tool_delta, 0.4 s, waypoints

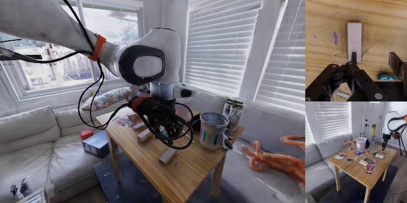R 33 302 365, 1 100 0, -74 1 67, 55. Camera 356, -1 38 92, 100 2 0

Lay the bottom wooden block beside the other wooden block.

R455687492500500501501
